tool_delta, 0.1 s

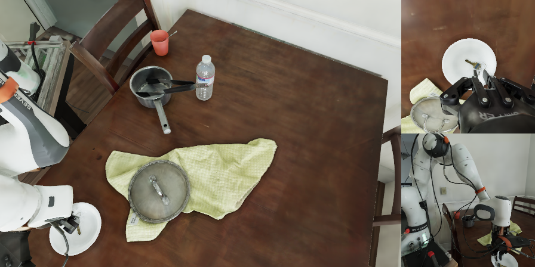R -340 661 67, 0 100 0, -83 0 55, 22. Camera 705, 3 89 45, 100 -3 0

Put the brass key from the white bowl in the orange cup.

R499500507500500500499
